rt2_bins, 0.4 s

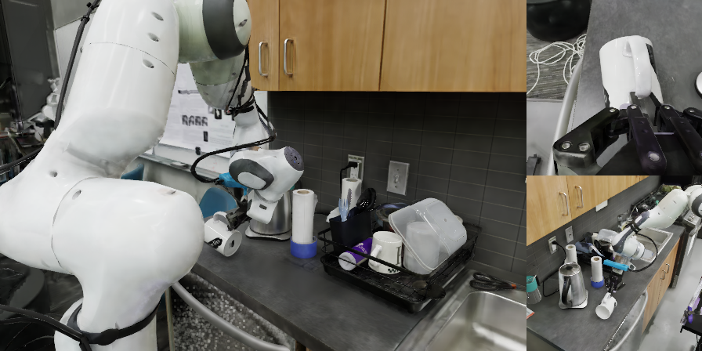R 489 398 107, -5 70 -71, 100 7 0, 16. Camera -99 -395 520, 65 72 -25, 74 -67 -1

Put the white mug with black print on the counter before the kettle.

0 128 120 124 95 125 128 254
